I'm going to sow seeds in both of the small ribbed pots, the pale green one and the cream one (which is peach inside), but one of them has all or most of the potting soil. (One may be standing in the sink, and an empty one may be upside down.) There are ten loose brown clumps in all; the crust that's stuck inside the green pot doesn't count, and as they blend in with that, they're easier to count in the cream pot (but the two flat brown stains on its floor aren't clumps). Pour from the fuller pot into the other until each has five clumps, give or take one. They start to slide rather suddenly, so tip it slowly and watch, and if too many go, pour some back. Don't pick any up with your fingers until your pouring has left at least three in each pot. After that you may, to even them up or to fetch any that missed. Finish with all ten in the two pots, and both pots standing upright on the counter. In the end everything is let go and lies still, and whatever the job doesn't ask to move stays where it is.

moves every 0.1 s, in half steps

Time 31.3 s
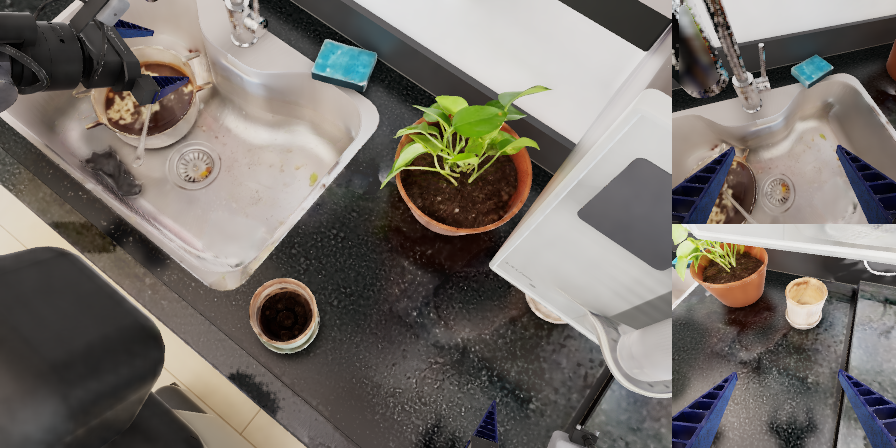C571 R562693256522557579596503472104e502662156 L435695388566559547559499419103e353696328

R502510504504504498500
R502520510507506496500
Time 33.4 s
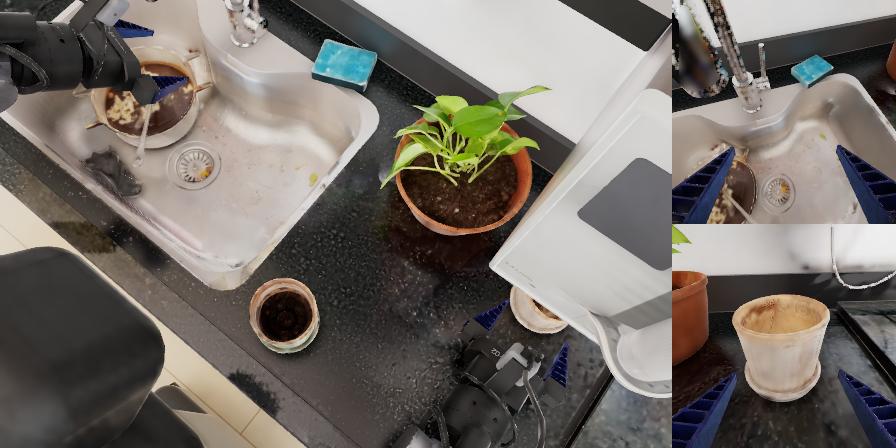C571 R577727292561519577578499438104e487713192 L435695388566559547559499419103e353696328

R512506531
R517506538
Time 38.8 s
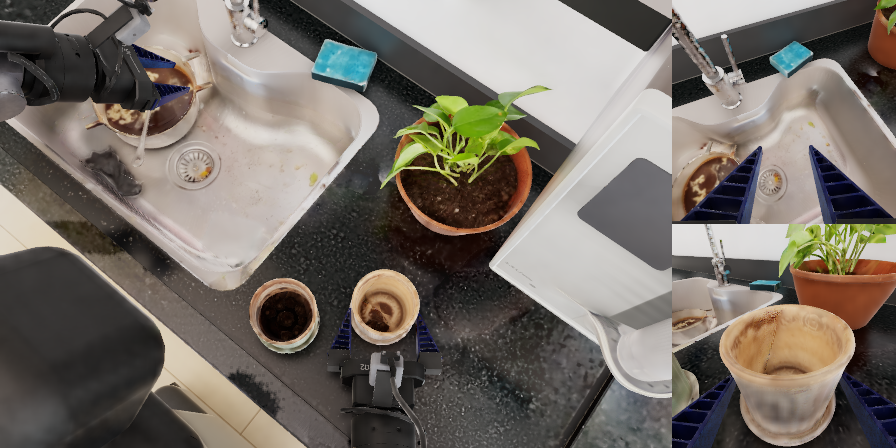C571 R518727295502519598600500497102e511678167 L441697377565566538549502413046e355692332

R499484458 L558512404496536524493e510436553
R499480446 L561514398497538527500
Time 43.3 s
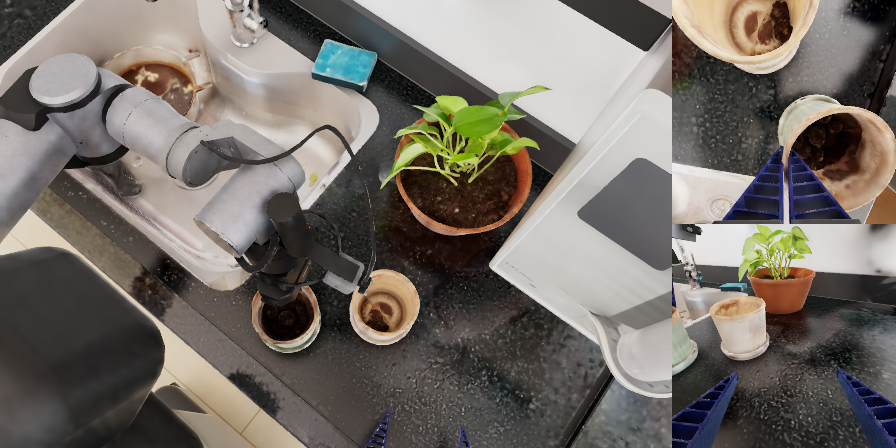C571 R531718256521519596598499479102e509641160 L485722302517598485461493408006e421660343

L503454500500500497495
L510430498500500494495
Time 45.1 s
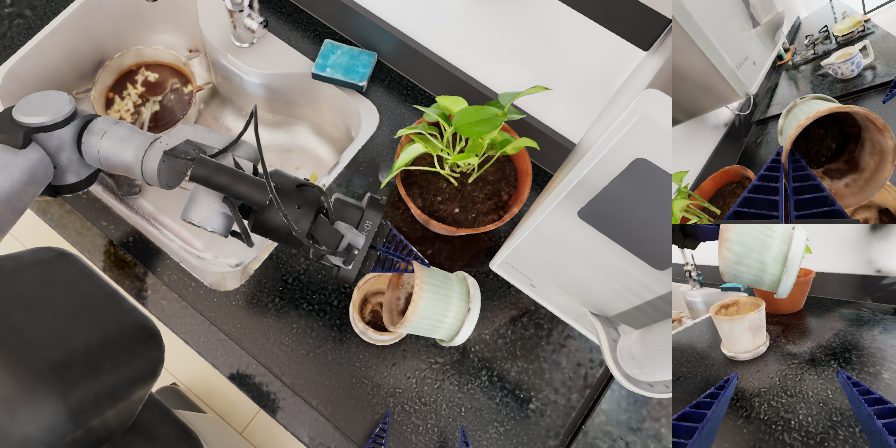C571 R531718256521519596598499479102e509641160 L531689301592516465462547420006e403684343

L531526505497504477495
L520520502497502486495
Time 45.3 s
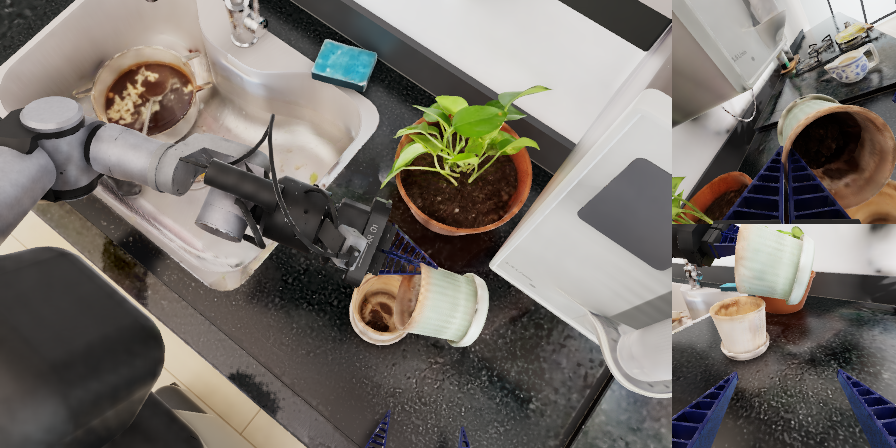C571 R531718256521519596598499479102e509641160 L534693301593509464464549420006e403685342

L511504503500500492495
L506492500
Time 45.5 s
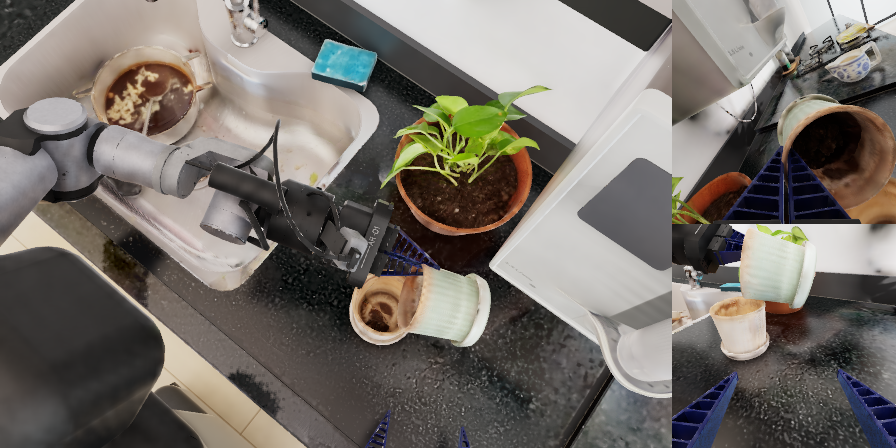C571 R531718256521519596598499479102e509641160 L534694301593508464465549421006e404685342

L503486500
L503484503
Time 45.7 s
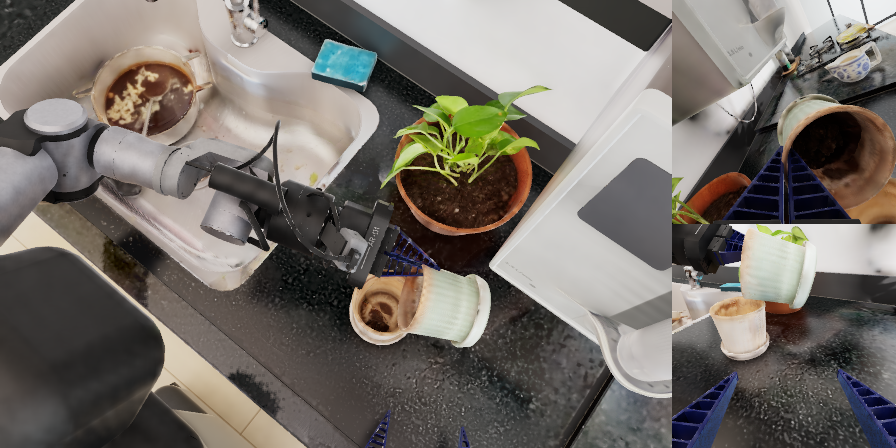C571 R531718256521519596598499479102e509641160 L534694301593508464465549421006e404686342

L503486500
L503486500
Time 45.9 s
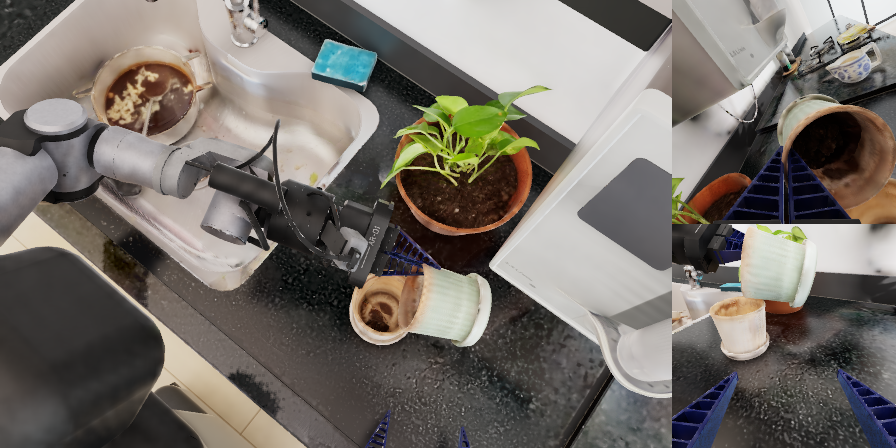C571 R531718256521519596598499479102e509641160 L534693301593507464465549420006e404686342

L503488500
L500494500
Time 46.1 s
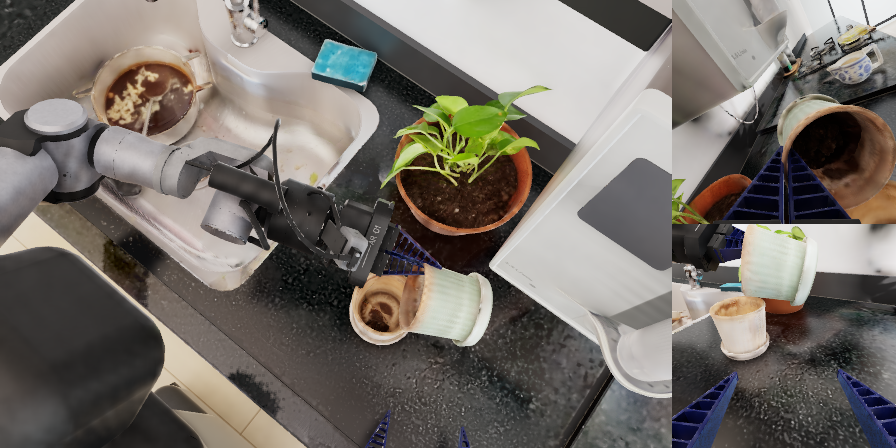C571 R531718256521519596598499479102e509641160 L535693301593507464465549420006e404686342

L500494500
hold
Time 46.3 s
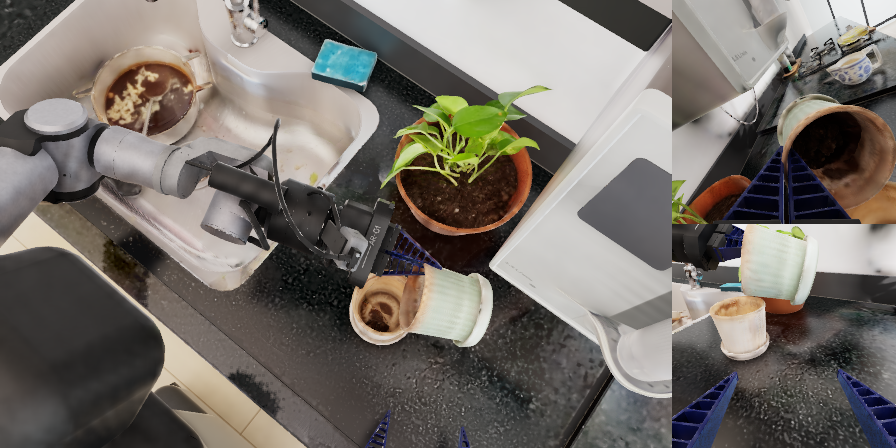C571 R531718256521519596598499479102e509641160 L535692301593507464465549420006e404685342

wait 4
L499500501
L497500500498500496495
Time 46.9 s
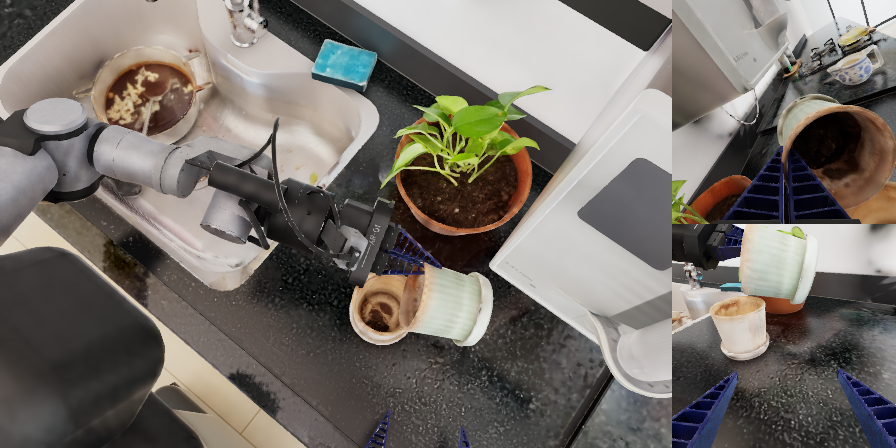C571 R531718256521519596598499479102e509641160 L535691301593506464466550420006e404685342

L497500500497500492495
L494508500497500492495
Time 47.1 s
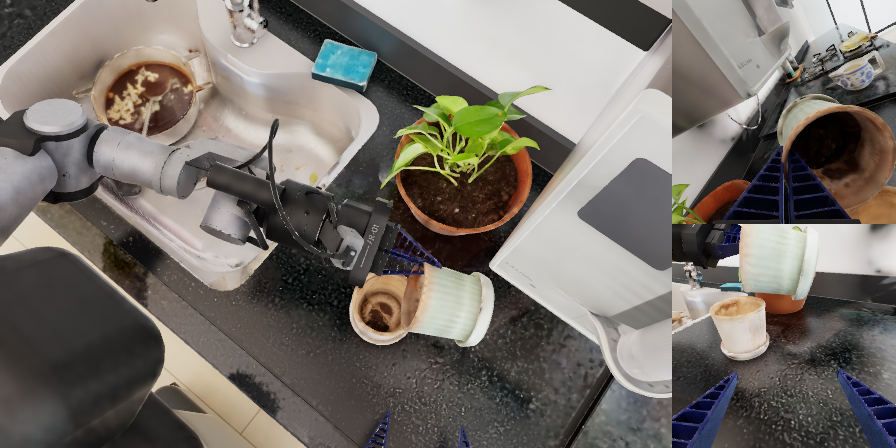C571 R531718256521519596598499479102e509641160 L534691301593502463467550420006e404686342

L494510503497500492495
L494508503498500490495
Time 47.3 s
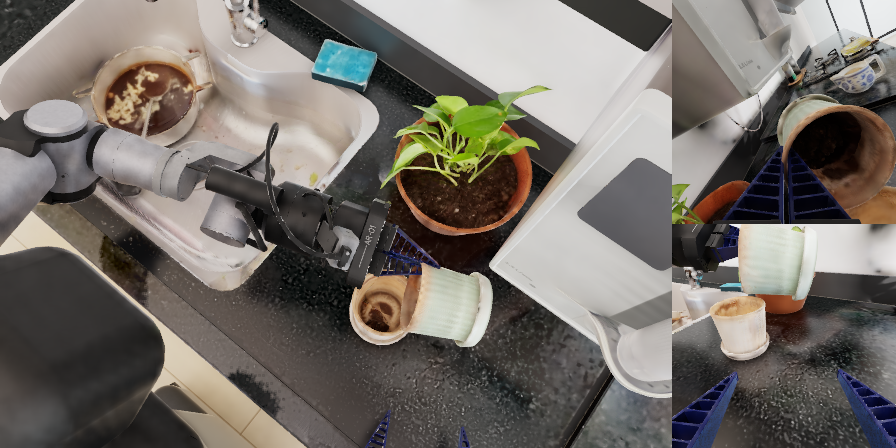C571 R531718256521519596598499479102e509641160 L534691301593498463469550419006e403686342

L493508504498500490495
L493506504498500490495
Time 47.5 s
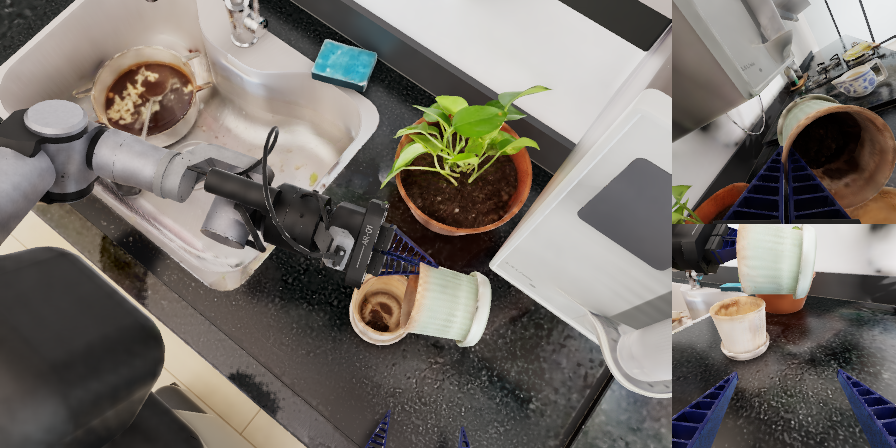C571 R531718256521519596598499479102e509641160 L533691301593495463471551419006e403686342

L493508504498500490495
L494506503497500489495
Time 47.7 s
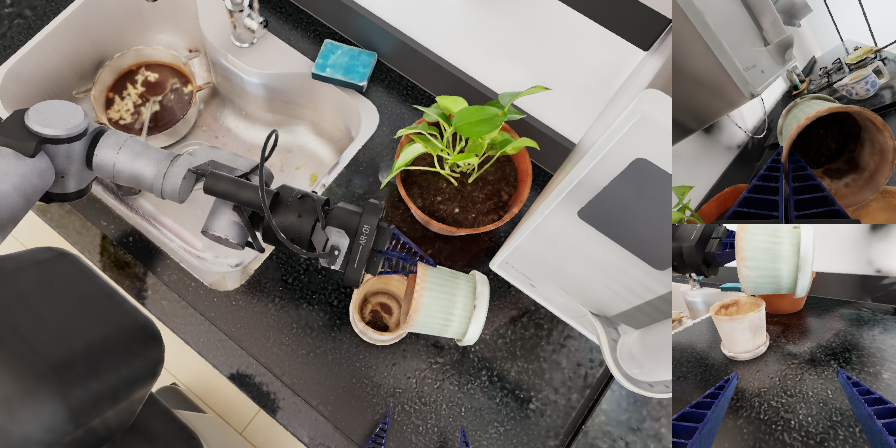C571 R531718256521519596598499479102e509641160 L533691302592490463473551419006e402686342

L494506503497500489495
L493506502498500490495
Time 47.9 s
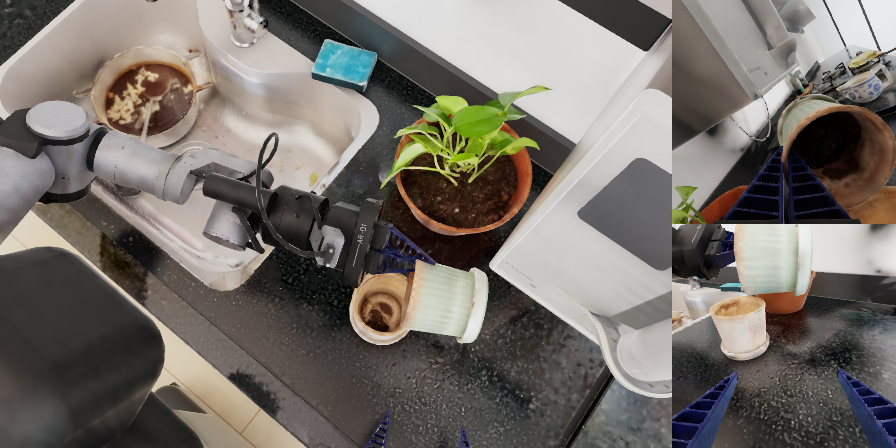C571 R531718256521519596598499479102e509641160 L532691302592486463475552418006e402687342

L493506499498500490495
L494506500497500492495
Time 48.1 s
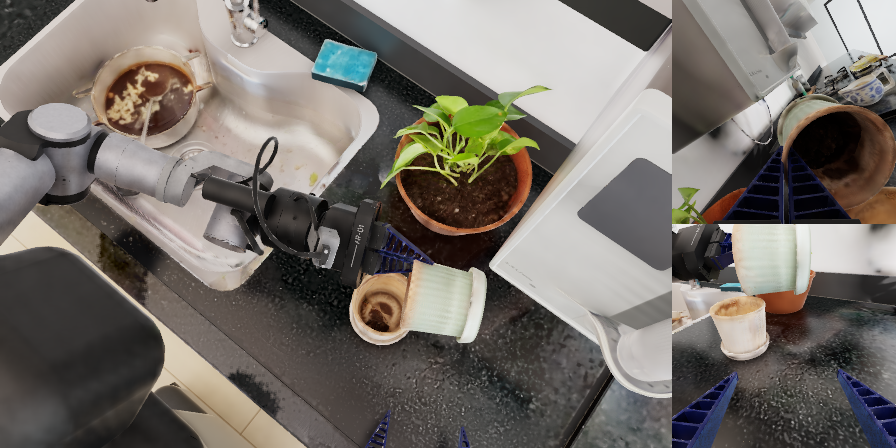C571 R531718256521519596598499479102e509641160 L532691302592484463476552418006e402687341

L496508499498500493495
L497506500498500496495
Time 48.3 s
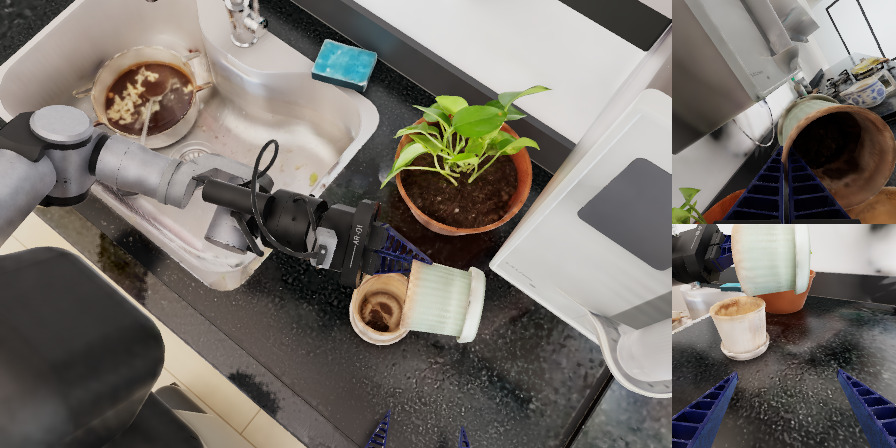C571 R531718256521519596598499479102e509641160 L531691302591481463478552418006e402688341

L497506500498500496495
L499506499
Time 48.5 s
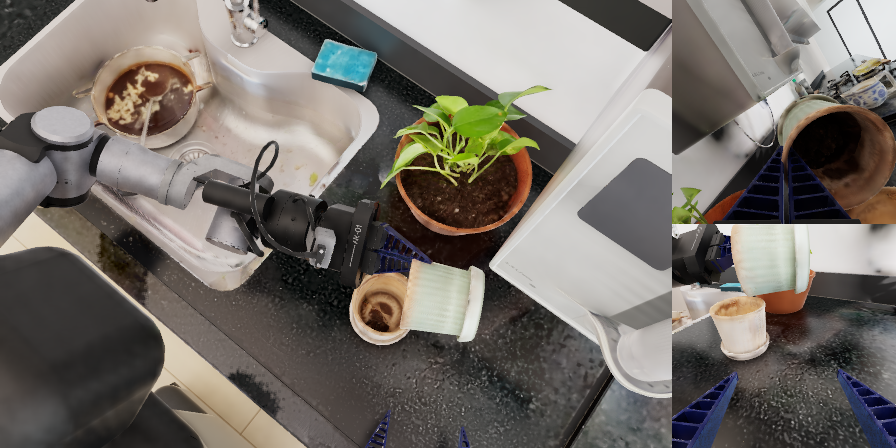C571 R531718256521519596598499479102e509641160 L531691303591479464479552417006e403688341

L498506496
L497504497
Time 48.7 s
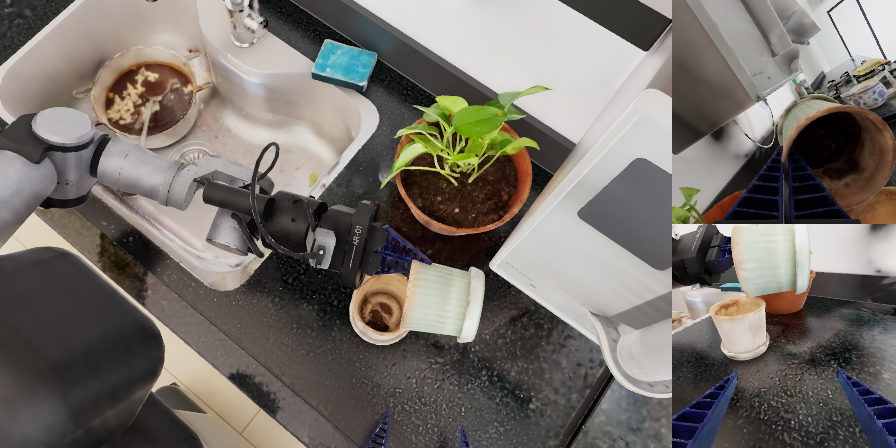C571 R531718256521519596598499479102e509641160 L531691302591479464479552417006e403689340

L499504499
hold
